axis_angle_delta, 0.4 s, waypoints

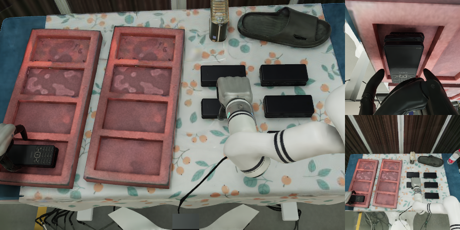R 438 -88 25, 0 53 -85, 100 1 0, 54, tips -36 88 123, -51 132 138, -41 82 79, -53 83 61, -69 81 50. L 290 418 66, -1 -50 -86, 100 -2 0, 67, tips 36 84 124, 57 139 138, 53 77 89, 60 78 64, 75 77 52. Camera 1 -3 890, 43 5 -90, 2 -100 -4

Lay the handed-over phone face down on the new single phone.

right position: 0.0 0.1 0.6; rotation: 1.00 0.04 -0.04 2.4; gripper: 7.5; thumb: -0.1 -0.2 0.2; index: 0.0 0.7 0.0
left position: 0.0 -0.1 -1.5; rotation: 0.08 0.99 -0.08 0.2; gripper: 4.2; thumb: -0.1 0.2 -0.2; index: 0.0 -0.9 -0.1
